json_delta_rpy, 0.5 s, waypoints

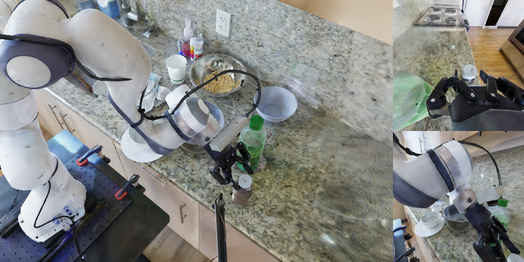R 373 -460 303, -3 -81 -59, -100 2 3, 68. Camera -66 -632 1181, 45 37 -81, 63 -78 -1

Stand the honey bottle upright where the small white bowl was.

{"arm": {"position": {"x": -1.2, "y": 34.4, "z": 41.4}, "rotation": {"roll": 0.0, "pitch": -0.1, "yaw": -0.1}}}
